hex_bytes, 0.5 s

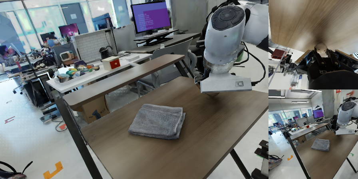R 261 326 589, 13 84 52, -97 0 25, 41. Camera 357, -8 40 91, 98 20 0

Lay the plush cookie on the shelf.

821C464616737E25C2FFF
